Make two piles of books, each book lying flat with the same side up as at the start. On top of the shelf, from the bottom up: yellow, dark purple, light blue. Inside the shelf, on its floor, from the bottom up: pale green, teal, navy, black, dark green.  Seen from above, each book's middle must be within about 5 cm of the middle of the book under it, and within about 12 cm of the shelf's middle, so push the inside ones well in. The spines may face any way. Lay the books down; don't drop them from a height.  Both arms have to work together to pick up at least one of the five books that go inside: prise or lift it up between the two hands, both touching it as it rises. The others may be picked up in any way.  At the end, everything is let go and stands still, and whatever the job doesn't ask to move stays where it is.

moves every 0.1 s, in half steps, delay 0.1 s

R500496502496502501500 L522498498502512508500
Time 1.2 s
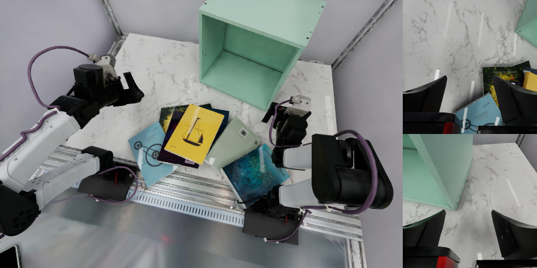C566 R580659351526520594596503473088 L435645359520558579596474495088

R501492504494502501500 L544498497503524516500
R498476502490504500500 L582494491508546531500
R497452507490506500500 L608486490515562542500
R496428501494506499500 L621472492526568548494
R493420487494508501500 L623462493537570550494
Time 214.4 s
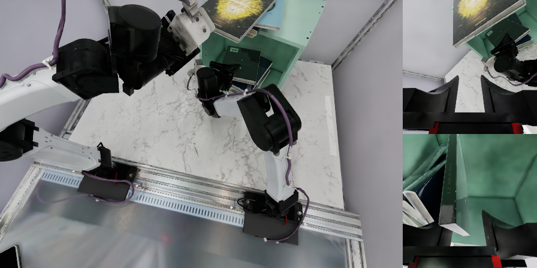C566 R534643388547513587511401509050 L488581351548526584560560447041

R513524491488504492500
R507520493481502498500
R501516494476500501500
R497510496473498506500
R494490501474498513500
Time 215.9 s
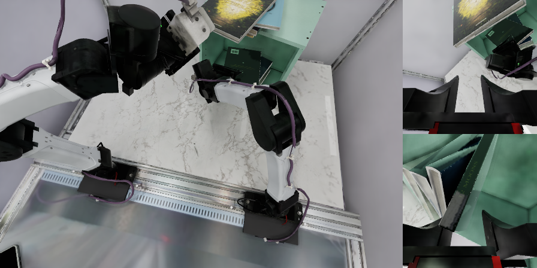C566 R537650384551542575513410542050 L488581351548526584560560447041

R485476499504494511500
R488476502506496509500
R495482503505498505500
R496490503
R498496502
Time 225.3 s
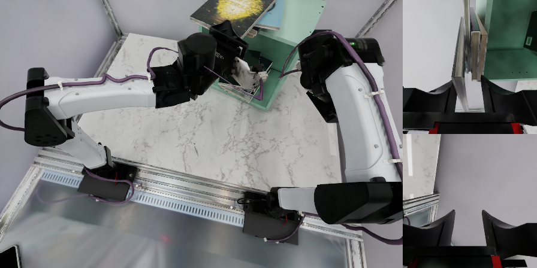C566 R599605314577563511560423523051 L520583365560503580496600499041

L495470507502500491460
L495470507502500491460
L495478507501500494471
L493494507498498500486
L495494507498498500486
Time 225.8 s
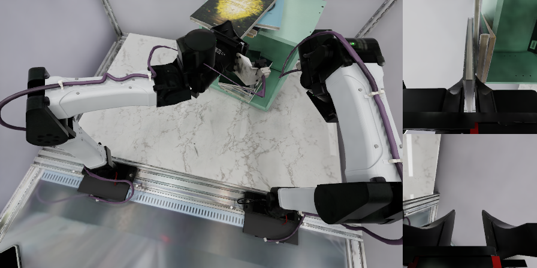C566 R599605314577563511560423523051 L520580365560500580500600500014

L495494507498498500486
L495494505496498501490
L495492505493498504490
L496472503495498503490
L496452501
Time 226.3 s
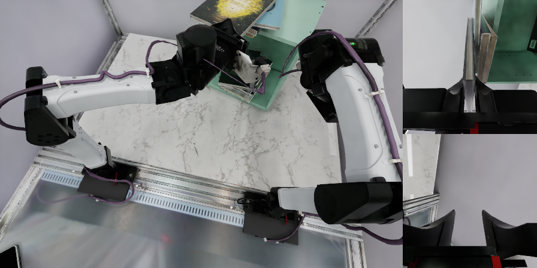C566 R599605314577563511560423523051 L520579365561502580498600498014

L496436501
L496420499
L493428497505498495490
L493438495506500491490
L491448494507500486490
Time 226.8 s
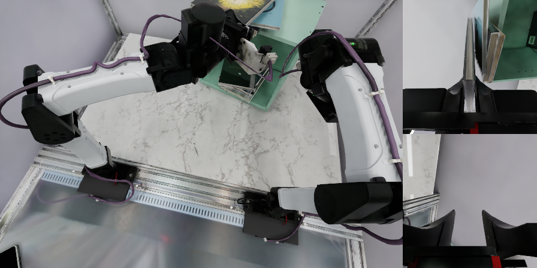C566 R599605314577563511560423523051 L521574366560510579492599493014

L493450493509500486490
L493446495509500484490
L493446495509498484490
L493446495509500484490
L493452495509500484490
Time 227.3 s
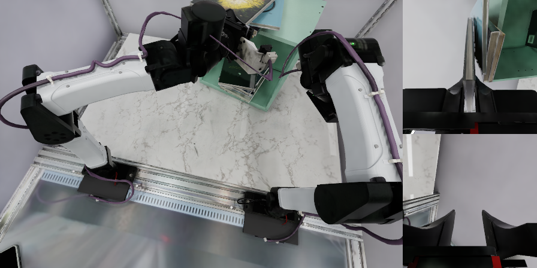C566 R599605314577563511560423523051 L521573366560511579492599493014

L495462495507500486490
L495468495508500488490
L495472495506500491490
L495480495505500495490
L495488495
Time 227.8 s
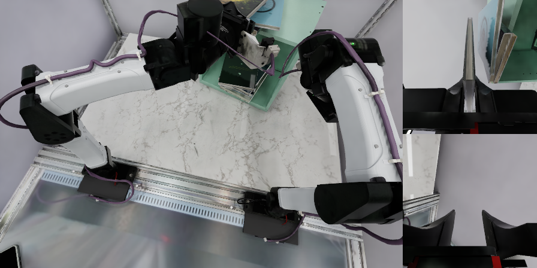C566 R599605314577563511560423523051 L521569366560505580497600495014

L495494495
L495496497
L493498497
L496500499
L498502498
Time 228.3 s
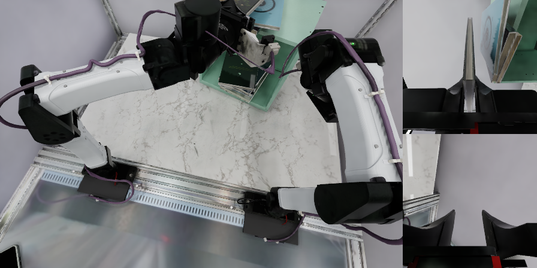C566 R599605314577563511560423523051 L520568366560503580498600497014

L500506500
L502510502
L504512501
L504510499
L504510499
L504510501
L496498489500500500490
L487488474504500497490
L474474452502506498490
L464458432502510498490
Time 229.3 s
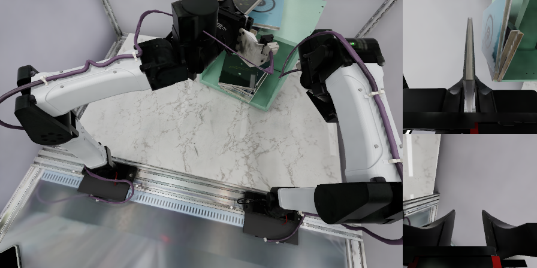C566 R599605314577563511560423523051 L519567365560503580498600497014

L459446429500514498490
L455458430500512498490
L458482433498512502490
L466504433497512507490
L474520434496512511490
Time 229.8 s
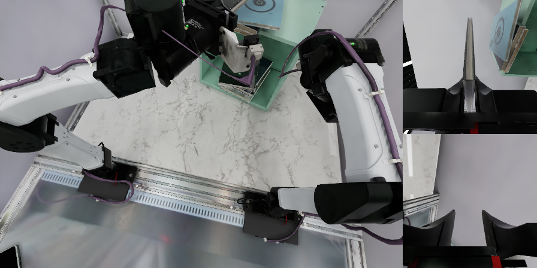C566 R599605314577563511560423523051 L510556351566498575504600499014

L476530431497512513490
L476536431497512513490
L471540430494510511490
L470538433494510511490
L468552435494508511490
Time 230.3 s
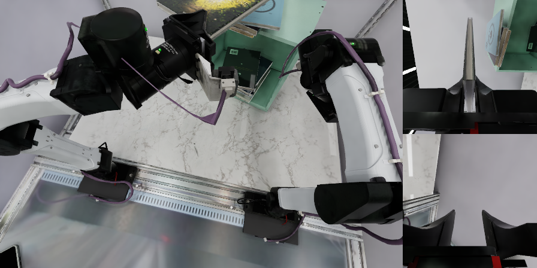C566 R599605314577563511560423523051 L503557336573500568501600498014

L471568437494508511490
L483564459494504511490
L485568458494504511490
L487568456492504510490
L490562463494502509490
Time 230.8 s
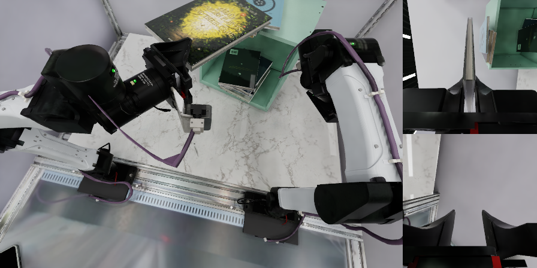C566 R599605314577563511560423523051 L496564324578503563498600497014

L495568466492504510490
L500578480492504510490
L504602481493504514490
L505608476491508514490
L518598480492504510490
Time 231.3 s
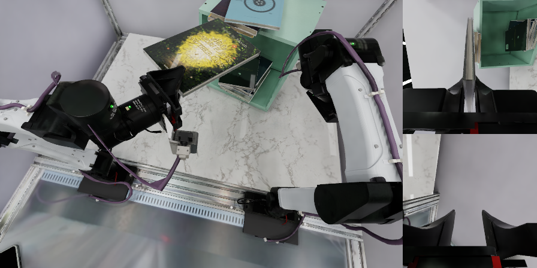C566 R599605314577563511560423523051 L493576319580510559492600495014

L528588488491500504490
L536584495490496502490
L538584496490494502490
L549588510493492504490
L556590523493490504490
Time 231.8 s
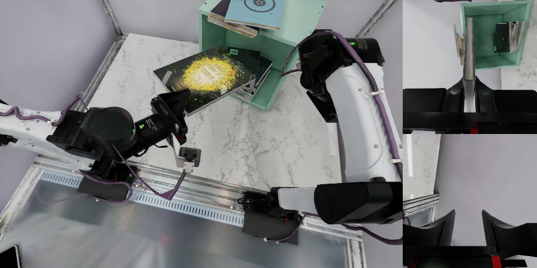C566 R599605314577563511560423523051 L496591317581515557487599492014

L550576526494490501490
L553566540494488499490
L555556550495486497490
L556550552495486495490
L557554560495484497490
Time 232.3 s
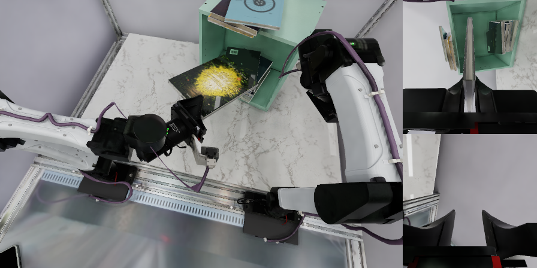C566 R599605314577563511560423523051 L504603323576518562486598490014

L560550563495484497490
L558544564497486496490
L561536569497484495490
L564520573498484492490
L563504567500484488490
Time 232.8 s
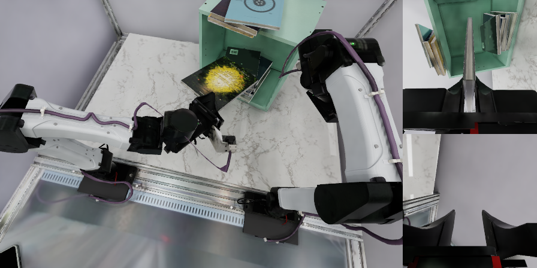C566 R599605314577563511560423523051 L512615335569522570482598487014

L564502571500482488490
L562506573500482490490
L558508572500482492490
L553514579498484492490
L549518582499484494490
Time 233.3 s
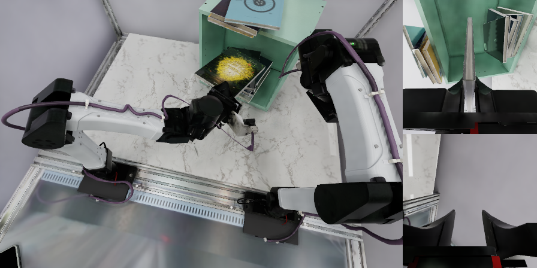C566 R599605314577563511560423523051 L523617347562519576487598486014

L546516576499488494490
L547518578501490494490
L547522580501492494490
L543520571501494496490
L546522576501494496490
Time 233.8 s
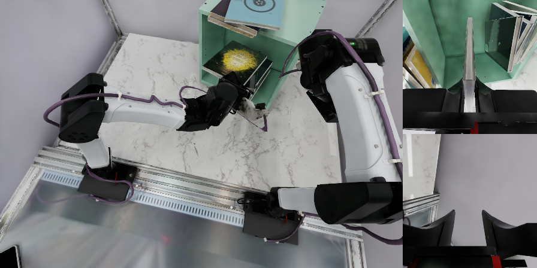C566 R599605314577563511560423523051 L530621361556519580489598484014

L545524579502494498490
L542518567
L542524573502494498490
L540530576500494498490
L538526568502494498490
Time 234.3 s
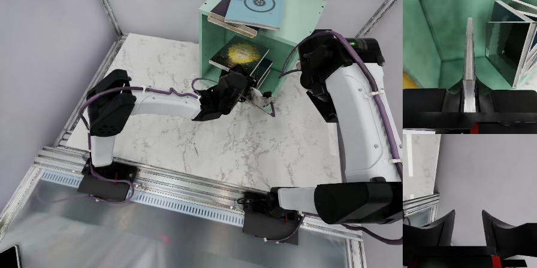C566 R599605314577563511560423523051 L536625374553518583491598484014

L530530559
L524534548
L522542536
L521550530
L515560525
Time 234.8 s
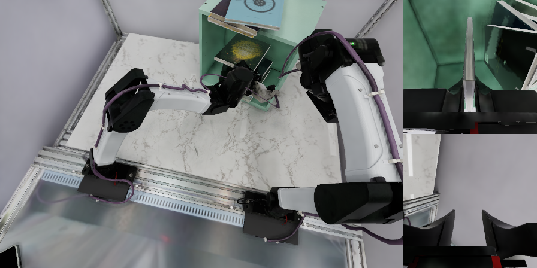C566 R599605314577563511560423523051 L541630382552518584491598484014

L513562524
L511556524
L509548523
L506540521
L506534519
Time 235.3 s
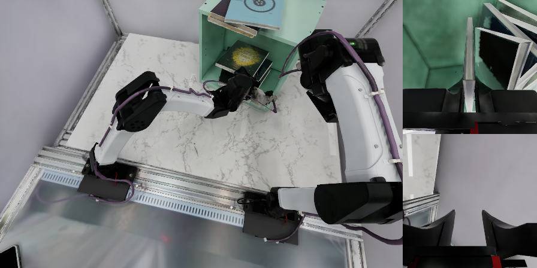C566 R599605314577563511560423523051 L542639384552519583490598484014

L504526518
L503522516
L501518516500498498535
L501516514500498498535
L501518514500498498531
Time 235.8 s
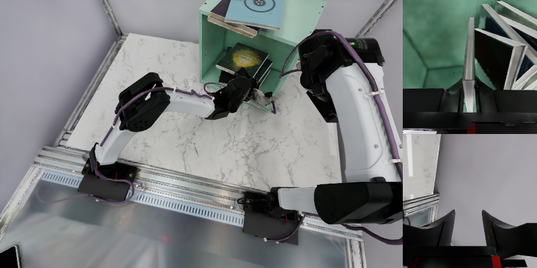C566 R599605314577563511560423523051 L543640384552518583492598485031

L501526514
L499528515
L500530512
L500528508497498505500
L500522502489500508500
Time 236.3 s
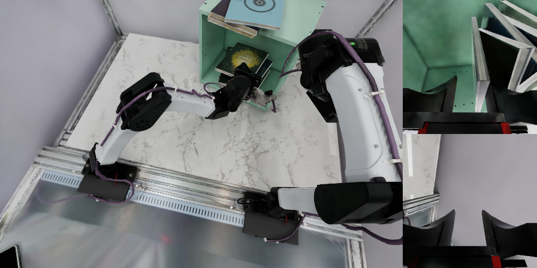C566 R599605314577563511560423523051 L543641386552516584493599485048

L502512498482500512500
L499508496476502513500
L497510495471500516500
L489514488469500519500
L487508484467500519500
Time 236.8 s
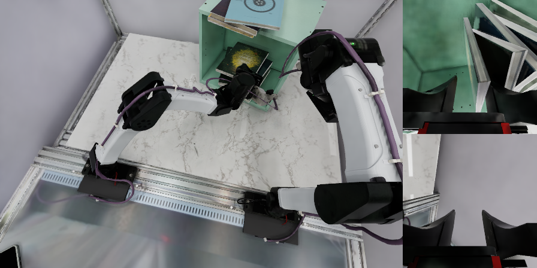C566 R599605314577563511560423523051 L544643387550526583488597478048

L484504481467500517500
L481498477467500517500
L478492474467500517500
L476490470467500517500
L473490469467500517500
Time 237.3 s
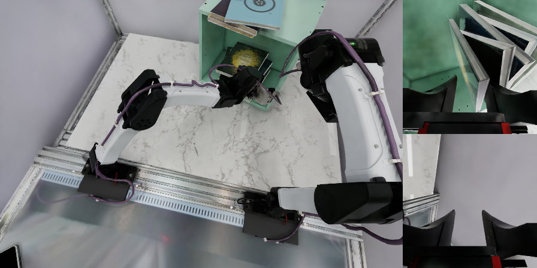C566 R599605314577563511560423523051 L544646386547543577479590463048

L471490467467500517500
L465492460467500517500
L462496453467500519500
L456494444473498516500
L453486440480498512500
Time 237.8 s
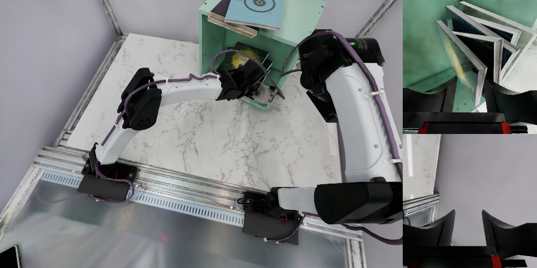C566 R599605314577563511560423523051 L542646382544558569472582449048

L442474424486498509505
L431468414489498508505
L425460403493498506521
L421458404495496505518
L416472411493496507513
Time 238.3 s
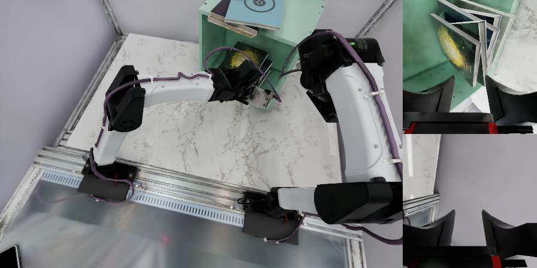C566 R599605314577563511560423523051 L534642373543563565470578445063

L412484420493494507517
L414496428494494509516
L417500433494494511512
L428500439496496509500
L442506455496496511500
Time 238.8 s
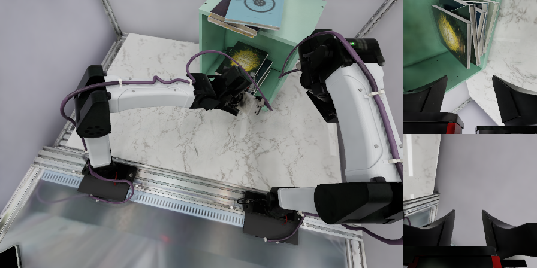C566 R599605314577563511560423523051 L524635361544562565471578445086

L444510458496496511500
L450512463496496511500
L447516462496496511500
L449512461496496511500
L452510463496496509500
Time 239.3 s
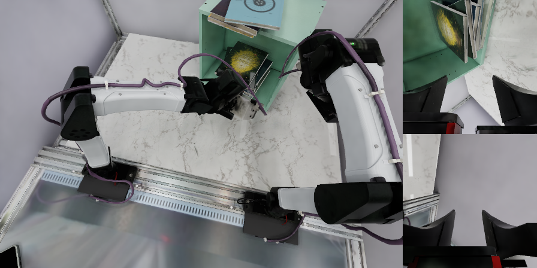C566 R599605314577563511560423523051 L520634357544562565471578445086

L452510465496496511500
L452514467496496511500
L452514467496496511500
L455518470497496513500
L460518474495498513500
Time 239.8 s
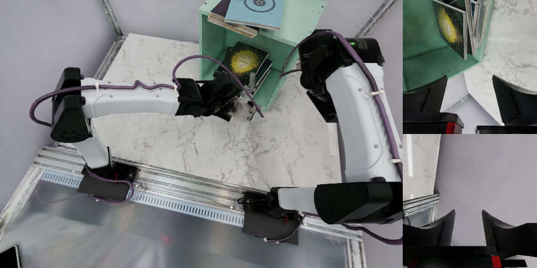C566 R599605314577563511560423523051 L518632355544561566473579445086

L463520477495498513500
L463522479495498513500
L465520479495498513500
L465520479495498513500
L468518482496498511500
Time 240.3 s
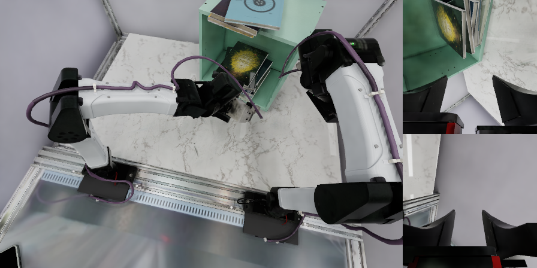C566 R599605314577563511560423523051 L516633354544562565472578445086

L477514486498498509500
L484510493499498506500
L494506499
hold
hold
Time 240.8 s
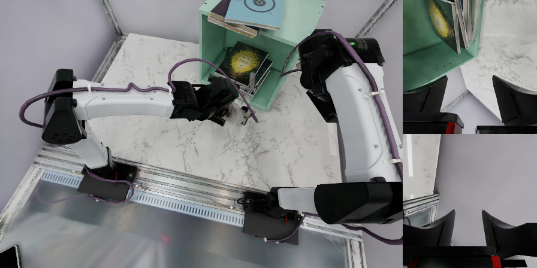C566 R599605314577563511560423523051 L513634352540565565469576443086

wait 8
L499500496
L494498493
L490496490
L490492490
L492486491
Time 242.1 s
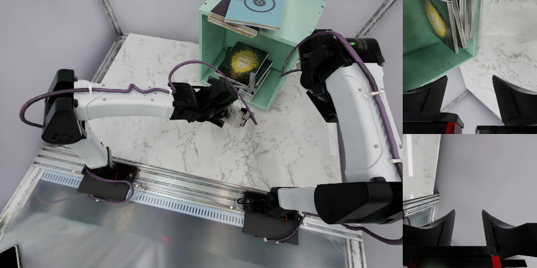C566 R599605314577563511560423523051 L512636351539566565468576443086

L497482495
L497484496
L498486498
L498488498
L498488498
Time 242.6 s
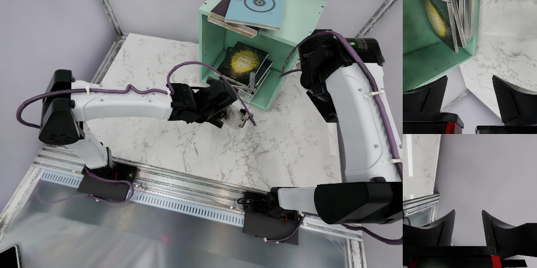C566 R599605314577563511560423523051 L511635350539565565468576443086

L500492498
L500496498
hold
hold
hold
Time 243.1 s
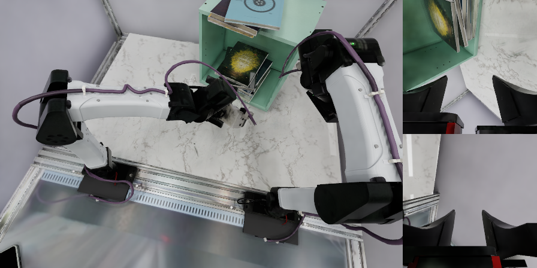C566 R599605314577563511560423523051 L511634350540564565469577443086

hold
hold
hold
hold
hold
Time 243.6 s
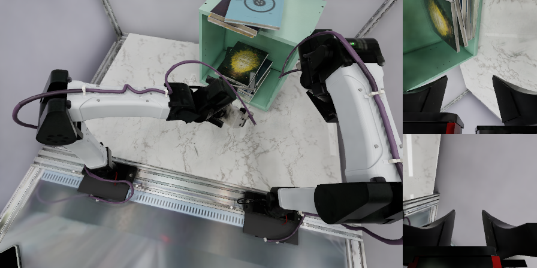C566 R599605314577563511560423523051 L511634350540564565469577443086

hold
hold
hold
hold
hold
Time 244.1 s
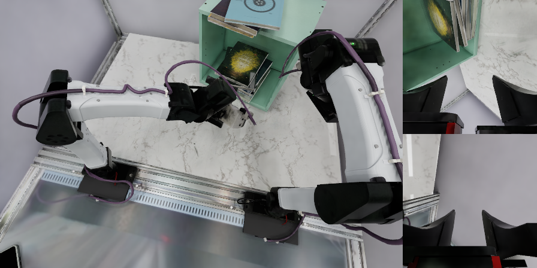C566 R599605314577563511560423523051 L511634350540564565469576443086

done
